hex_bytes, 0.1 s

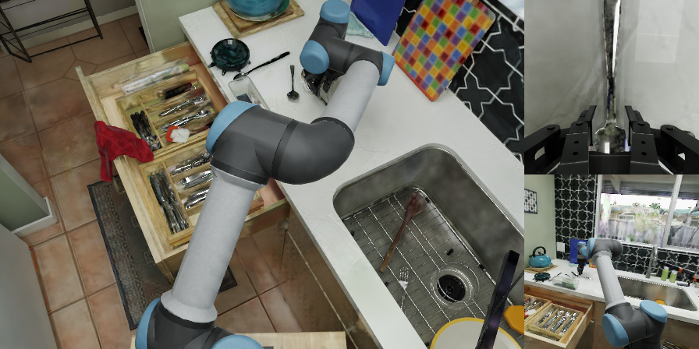R 184 1010 904, 0 100 0, -86 0 -50, 27. Camera 1058, 0 86 51, 100 0 0

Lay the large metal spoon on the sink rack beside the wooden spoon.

80180282D800800800AF7
